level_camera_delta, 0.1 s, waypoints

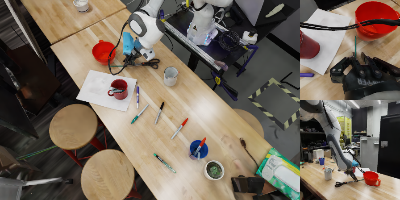R -146 940 727, -57 82 -3, -5 0 100, 31. Camera 962, 0 89 46, 100 0 0

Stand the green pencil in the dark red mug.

R493508495501502501497
